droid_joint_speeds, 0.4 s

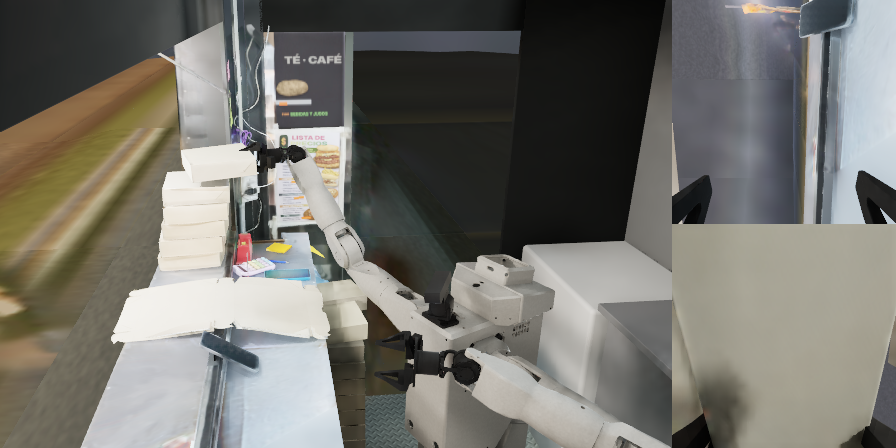R joints -12 -97 -63 46 10 35 70, 280 -935 413, 98 -19 -1, 1 0 100, 62. L joints -38 95 71 -147 24 23 15, 399 118 146, 76 -66 0, 0 0 -100, 89. Torso joints -590. Base. Head -52 9. Camera 1192 1174 980, -50 -79 -34, -85 53 0

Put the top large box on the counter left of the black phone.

[-0.04, -0.05, -0.03, -0.06, -0.02, 0.01, 0.10, 0.36, -0.02, 0.03, -0.01, 0.01, -0.02, -0.03, -0.03, 0.01, 0.000, 0.000, 0.000, 0.000, 0.00, 0.00]
